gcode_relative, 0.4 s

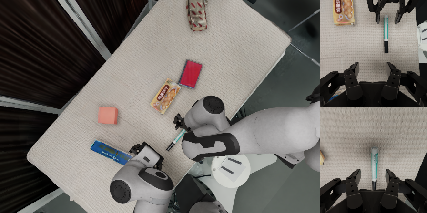R 319 40 56, -1 34 -94, -100 -3 0, 51. L 361 195 135, 1 -34 -94, -100 -4 1, 55. Camera 385 109 1190, 7 -7 -99, -74 -68 0

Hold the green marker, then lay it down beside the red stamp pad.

T1 G91 G1 X0.0 Y0.3 Z-0.1 A0.0 B0.0 C0.0 S51.0
T2 G91 G1 X-0.3 Y-0.3 Z-0.4 A0.0 B0.0 C0.0 S55.0
